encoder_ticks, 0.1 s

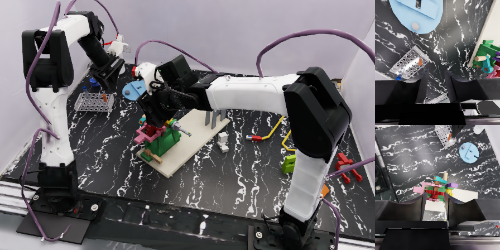R joints 60 96 72 -10 -3 -11, 240 110 172, 36 74 -57, 93 -35 13, 49. L joints 8 121 110 -71 20 33, 414 322 119, 19 -32 -93, -47 -86 20, 44. Camera -351 -97 716, 71 13 -69, 18 -98 0
2731,3144,2864,1929,2010,1925,49,2142,3428,3305,1235,2275,2424,44

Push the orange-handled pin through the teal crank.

2731,3144,2864,1929,2010,1925,49,2118,3469,3366,1177,2146,2507,43
